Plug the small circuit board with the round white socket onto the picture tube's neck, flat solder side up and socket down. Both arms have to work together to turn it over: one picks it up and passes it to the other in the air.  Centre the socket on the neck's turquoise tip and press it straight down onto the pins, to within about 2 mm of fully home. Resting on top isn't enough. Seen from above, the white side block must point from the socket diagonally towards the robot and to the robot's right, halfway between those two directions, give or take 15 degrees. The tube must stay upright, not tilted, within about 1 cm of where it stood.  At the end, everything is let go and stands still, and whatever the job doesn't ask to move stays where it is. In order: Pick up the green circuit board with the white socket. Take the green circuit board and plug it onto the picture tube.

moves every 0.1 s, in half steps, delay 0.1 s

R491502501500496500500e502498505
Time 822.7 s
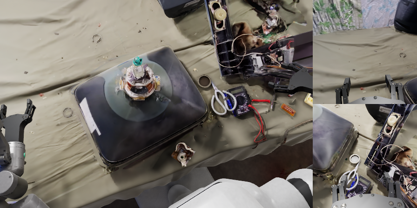C575 R596680329438558553564497577073e640674222 L391685307477528593597501523072e447702187

R464510499500484500500e511494517
R427520495498470499500e520488536
R396530486496456500500e530480555
R376540471495444502500e533474571
R369552451493438502500e533466581
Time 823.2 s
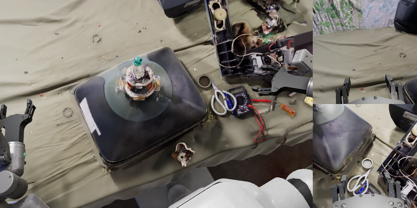C575 R579685326426558535542499591073e644670229 L391685307477528593597501523072e447702187

R372560427489436500500e530458589
R384568406486434499500e525452596
R406574388481434499500e517448599
R435574380478440496500e510444596
R463572379477446493500e502444589
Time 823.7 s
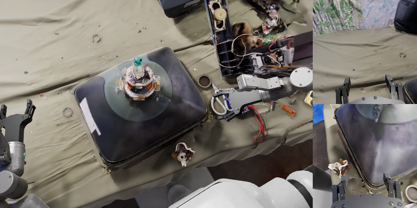C575 R550701303421558481484510598073e650659252 L391685307477528593597501523072e447702187

R487564384477454493500e497446580
R507556398479462494500e491450567
R517546417481470493500e489456556
R521532441486480492500e490466541
R515516467493488495500e493480523
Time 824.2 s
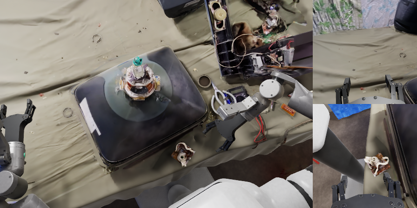C575 R549716276438555444451529582073e649647270 L391685307477528593597501523072e447702187

R508508486e496492509
R501502496
hold
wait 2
R500502500e500500500
R499504497e501504498
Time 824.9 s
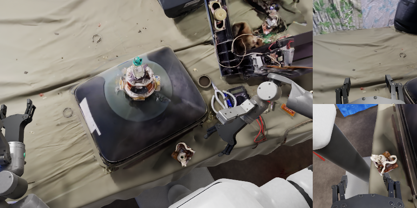C575 R550717274440554442450531581073e649645272 L391685307477528593597501523072e447702187

R496506499503500503500e500510496
R494508498503498503500e500516496
R491510495503496503500e499520497
R487512495505496504500e497526497
R482514491507494505500e495530496
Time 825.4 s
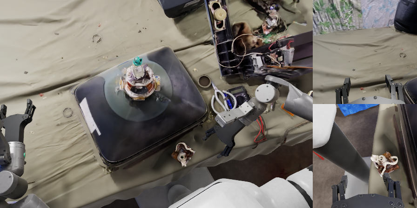C575 R549719273440555441448528580073e648648272 L391685307477528593597501523072e447702187

R476514489508492507500e492534499
R469512486507490509500e490538503
R464512482509488510500e484540507
R461512479511484511500e480542514
R456512474510480513500e475542520
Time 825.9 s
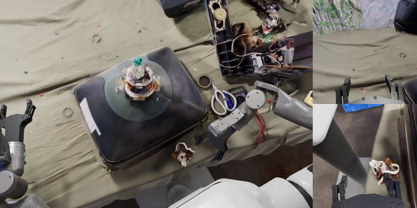C575 R543724269442555440439520577073e646657273 L391685307477528593597501523072e447702187

R453510473512478513500e470542527
R452510475515476512500e466540532
R453508471515474510500e460536536
R456508470518470509500e456530543
R460510471520468510500e451524548
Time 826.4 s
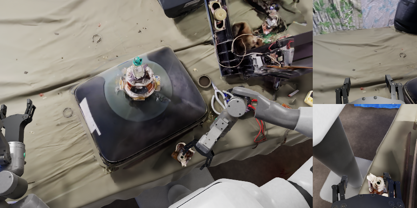C575 R532728261451558435423505563073e638667280 L391685307477528593597501523072e447702187

R464512475521466508500e450516551
R469514480523466507500e447508553
R478516485524466505500e447500553
R485516490525466503500e450492551
R493518497525466503500e451486550
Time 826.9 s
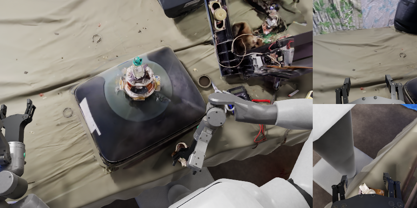C575 R525733255469570436407490534073e624669293 L391685307477528593597501523072e447702187

R499520504525468501500e454480547
R502522511526472499500e458476542
R505520515524474499500e462474537
R507516516522478498500e466474532
R508514518518482498500e473476526
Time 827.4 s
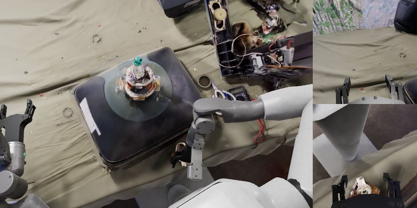C575 R527738257483582445401487510073e615665303 L391685307477528593597501523072e447702187

R506512517513484499500e477478521
R505508515511488498500e482484514
R502504511509494499500e490490509
R500502504e497496503
hold
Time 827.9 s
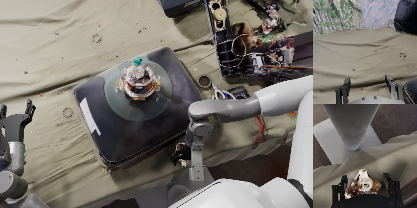C575 R528740260490587452401488499073e610661307 L391685307477528593597501523072e447702187

hold
hold
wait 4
R501512496507490494460
R503522493514478486460
R502526490515474484473
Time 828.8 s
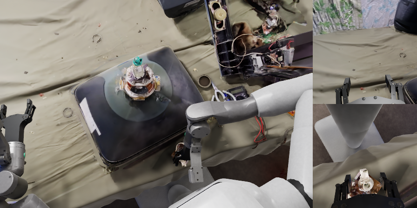C575 R529743260498590457401493490040e605661308 L391685307477528593597501523072e447702187

R499526491516476487492e414486527
R500528494509486493500e437476523
R502528501503496497500
R504518501
R501510498
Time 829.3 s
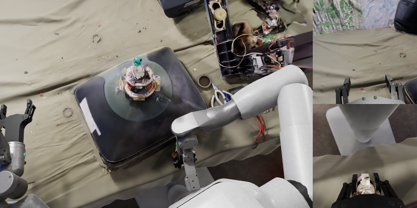C575 R529749258507593463402500480033e593660312 L391685307477528593597501523072e447702187

R501512496e481480510
R501510496500500500468e481480510
R503502508503498499468
R501500503500500500481
R500500500500500500485
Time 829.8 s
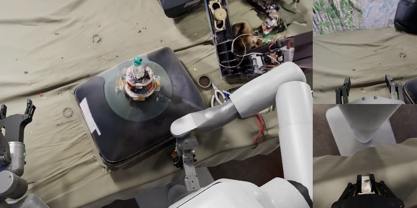C575 R529750258507593463402500480016e591658313 L391685307477528593597501523072e447702187

R500500500500500500485
R500500500500500500485
R500486500
R500472500
R499446502494500498490
R499426502488500498490e504446512
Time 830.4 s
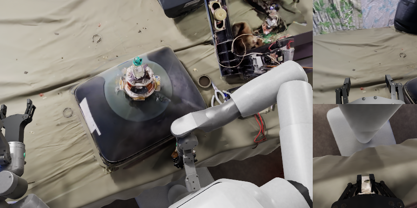C575 R530745257509592461402501479016e592655314 L391685307477528593597501523072e447702187

R497440501484500507490e518446509
R500462504487498512490
R507468498484500513490
R504466495482500514490
R503480499489500506490
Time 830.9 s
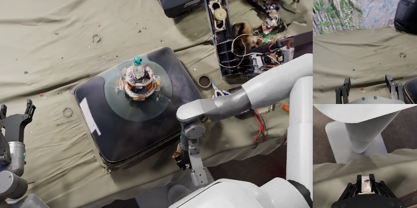C575 R530733256501585447403488479016e598648314 L391685307477528593597501523072e447702187

R499494502e502488501
Re497488503
hold
hold
hold
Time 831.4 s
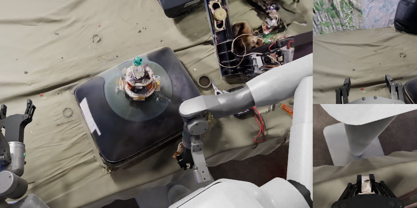C575 R530732256501584446403488479016e602646313 L391685307477528593597501523072e447702186

hold
R501472498487500510490 L522484493507510498500
R500444496475500520490 L542470486517520496500
R495430507472504523490 L548464480519522496500
R492426510474504524490 L551464479517522496500
R485424516475506525490 L556458477519524496500
R480420518474506524490 L559454476518524498500
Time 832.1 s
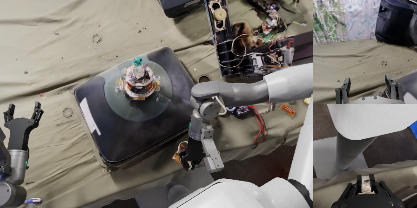C575 R529716255486568428407466485016e612644310 L403676304497514599600495504072e449702182

R474418522475506527490 L563454475516522498500
R471418525477506527490 L568450475519522496500
R465418525477508526490 L570450475519524495500
R461420523478508524490 L568452475519524496500
R459420523479508526490 L568450475519522496500
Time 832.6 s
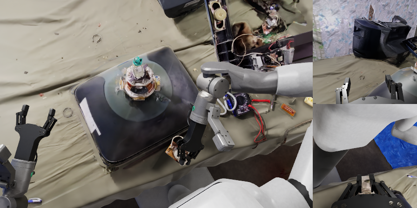C575 R520691260467541415419441503016e617642308 L423662297521495598597493478072e453704178

R457420522481508527490 L570450475519522496500
R456420519481508527490 L570450475519524496500
R457420518481508527490 L570450474519524496500
R457420516479508526490 L568448473519524496500
R458420514480508529490 L570448474519524496500
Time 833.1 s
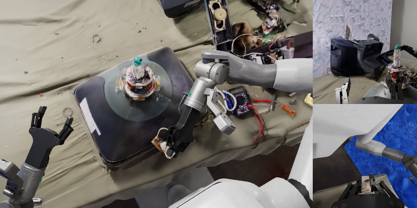C575 R510671265455517412436426519016e615643309 L440650291540480590591495458072e456705178

R461420513480508531490 L570448475519524496500
R463418513480508531490 L571448476519524496500
R468422511480508529490e487538501 L570450475519524496500
R470422510480508529490e486546499 L568452475519524496500
R477424510478508530490 L563454475520524497500
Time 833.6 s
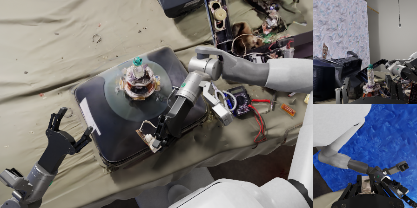C575 R500650268448487416460416537016e611648310 L458637284557465574580500439072e458706182

R483426511479508533490 L563456477520526497500e489498511
R487428510481508531490 L558458477519526496500e483494511
R492430510481508531490 L555464480516524498500
R501434509480508531490e485566483 L553462480519524496500
R505436508480506531490e483574478 L551462479520526497500
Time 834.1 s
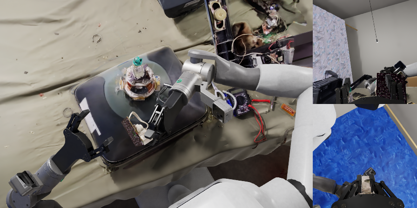C575 R497630271450458425489417555016e607658309 L473626278570452553564510424072e457706186

R511438511479508533490 L548464480519526496500e479492526
R516440513479508533490 L546466481519526496500e475490525
R512468507486502518490 L529486492509514499500
R504492500496500505490 L509496499
hold
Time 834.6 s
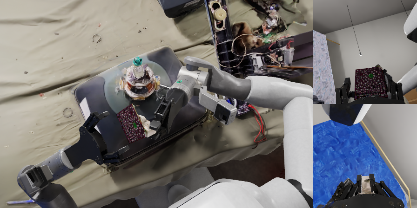C575 R499617273458437435510426566016e603671305 L483619274576444532550520416072e454705193

hold
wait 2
L506498500
L512496502501500503500
L514496501
L514496501e480492490
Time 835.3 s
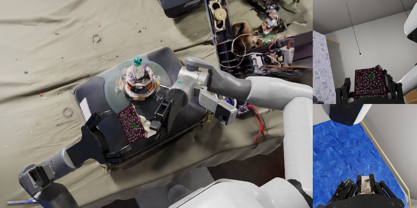C575 R499617273458437435510426566016e603671304 L484619274577444532550520416072e454705193

L516498504e479490488
L518502505
L513500501
L512500502
L513502505e488494498
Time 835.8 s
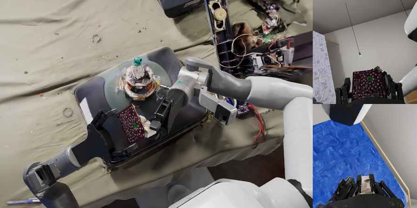C575 R499617273458437435510426566016e603671304 L487618275577445532550520416072e452704192

L515502506e486494497
L515504506
L508504507
L502502511
L500502511496506500500
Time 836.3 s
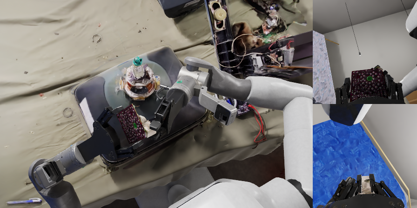C575 R499617273458437435510426566016e603671304 L490619277577445532550520416072e450703192

L504502506493512502500
L505504504491514501500e476486508
L506506502490514498500e475486503
L505508504494508500460
L501504503497502501460
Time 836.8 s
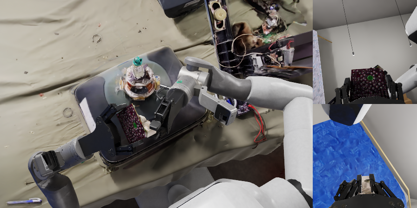C575 R499617273458437435510426566016e603671304 L491619278579445527541514410070e447702194

L501502503497500501460
L501502503497500501460
L501502503499500502460
L500502500
L500502500
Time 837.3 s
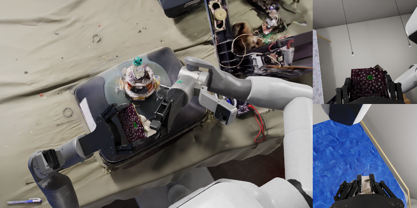C575 R499617273458437435510426566016e603671304 L491619278580446527540514410070e446701194

hold
hold
R500500500500500500514
R500500500500500500511
R500500500500500500508
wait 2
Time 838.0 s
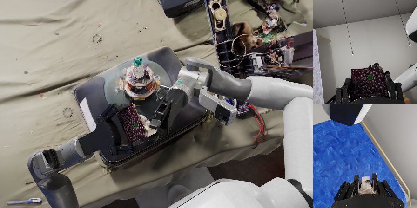C575 R499617273458437435510426566026e605672303 L491620278580446527540514410070e446701194

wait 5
R520490488499498502500e511504494
R565468459500492506500e539512477
R601456434501488509500e559516463
R585466441502492507500e552512466
R539486470e526506482
R508498495
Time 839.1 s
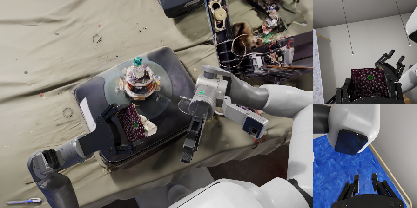C575 R515610262466435432509426566026e612674299 L491620278580446527540514410070e446701194

hold
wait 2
L490508520491498512490
L482516540482494525490
L477516549478492530490
L475514548478492530490
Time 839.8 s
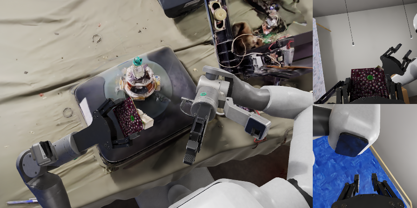C575 R516610262466435432509426566026e613674298 L489622283585458533541510409070e440696196

L474514550480492531490
L473514552480492531490
L476514551480492531490
L477514549480492529490
L477514547480492529490e455424528
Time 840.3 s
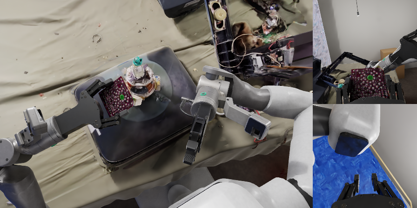C575 R516610262466435432509426566026e613674298 L482627295589490545545504411070e427682203

L477514549478492530490e459420529
L477516549477492532490
L479514548480494531490
L487504529489496517490
L491504524490496513490
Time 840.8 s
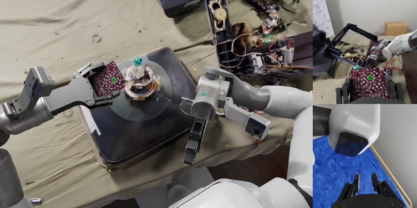C575 R516610262466435432509426566026e613674298 L476631307584522549551500414070e418663211

L492514527485496518490e485440516
L494508528487498516490e486434514
L490506520493496512490
L494506515494498510490
L494508515492498510490
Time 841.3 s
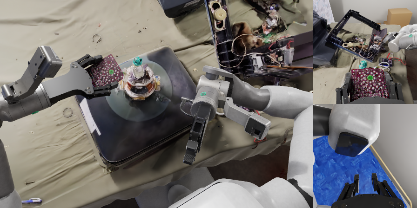C575 R516610262466435432509426566026e613674298 L475633312580535549552498415070e416653214

L496506516492498510490e495460507
L496506516494498510490e495456502
L492506516494496510490
L494506515494496510490
L498506512495498507490
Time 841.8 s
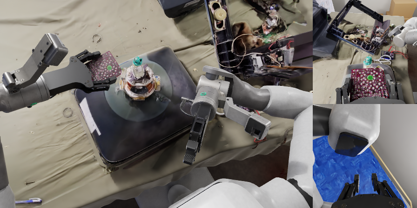C575 R516610262466435432509426566026e613674298 L473635315576545548554497416070e416645216

L500502504e498478499
Le498482495
L495502502
hold
hold
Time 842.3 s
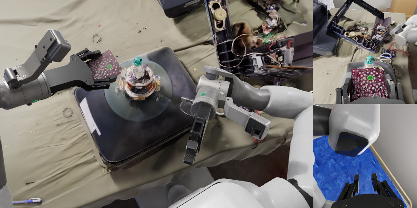C575 R516610262466435432509426566026e613674298 L473635316575547547555497416070e416642217

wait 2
L523496513
L544492526
L556490526
L552488527
L547494523e513482527
L540498520e510484519
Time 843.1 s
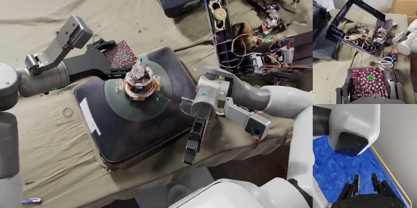C575 R516610262466435432509426566026e613674298 L484633322575547547555497417070e419641224

L525510514
L519510507
L510516502
L506518500
L503520499
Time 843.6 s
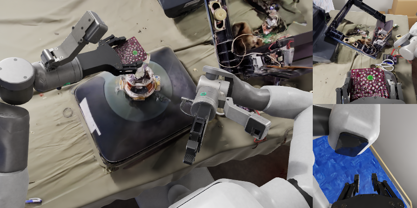C575 R516610262466435432509426566026e613674298 L489636325574547547555497416070e420641226

L501522498
L499522497e495498490
L499520497e495494490
L496516499
L498516499
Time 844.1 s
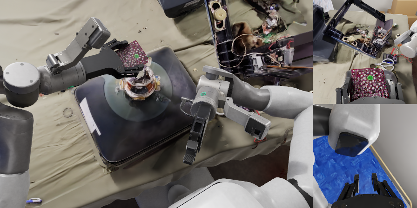C575 R516610262466435432509426566026e613674298 L489639325575546548555498416070e420642224

L496520499
L496524499
L496520499
L496514499
L496514499
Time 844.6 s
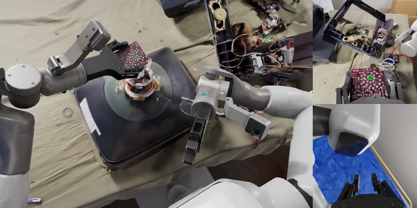C575 R516610262466435432509426566026e613674298 L489641325575546548554498416070e419642224

L496514499
L496514499
L496514499
L496514499
L496514499
L500504500
L501496503
L499496502496500500514
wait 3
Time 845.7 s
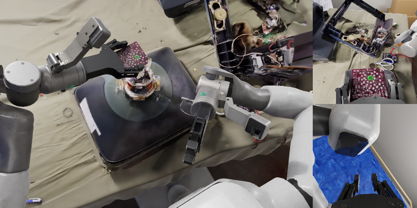C575 R516610262466435432509426566026e613674298 L489640325575547547555496416072e420641225

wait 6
L502500501
L502498501
L504490501
L504484501
L504472501
L501462503
L490444494
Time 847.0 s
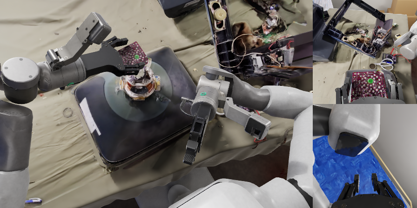C575 R516610262466435432509426566026e613674298 L489636326574548547555496416072e420639226

L475432486
L453432477
L439440470
L458468482e488468470
L484490496e496482483
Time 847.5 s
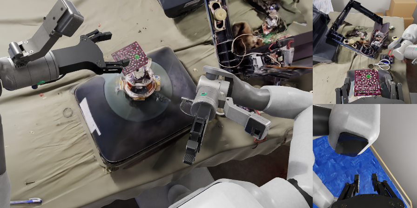C575 R516610262466435432509426566026e613674298 L481622320575547546554496416072e420631223

L495502502
hold
hold
hold
hold
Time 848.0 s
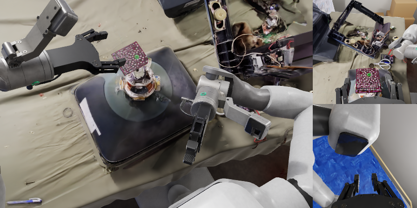C575 R516610262466435432509426566026e613674298 L480621320575547547555496416072e419628222

hold
hold
hold
hold
hold
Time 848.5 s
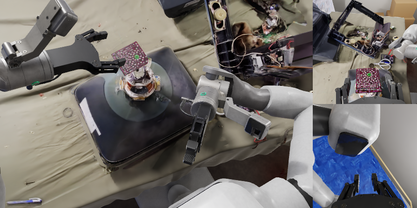C575 R516610262466435432509426566026e613674298 L480621320575547547555496416072e419628222

hold
hold
hold
hold
hold
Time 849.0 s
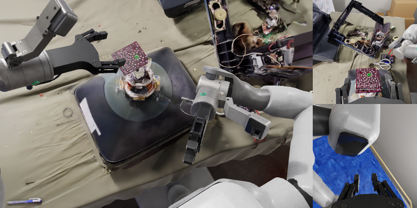C575 R516610262466435432509426566026e613674298 L480621320575547547555496416072e419628222

done
